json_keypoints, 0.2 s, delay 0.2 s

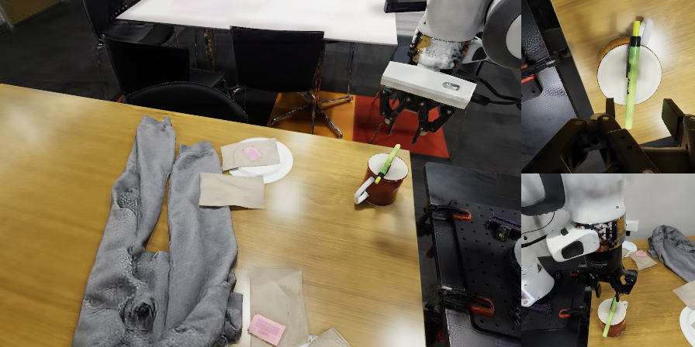R 313 -166 186, 1 0 -100, 94 -33 1, 50. Camera 475 416 605, 17 -68 -72, -97 -24 0
{"arm": {"points": [312.1, -166.6, 305.7, 280.0, -154.9, 185.5, 345.8, -178.0, 185.9]}}

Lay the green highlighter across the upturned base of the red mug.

{"arm": {"points": [315.7, -164.6, 304.3, 282.2, -153.4, 184.4, 348.2, -176.9, 184.3]}}
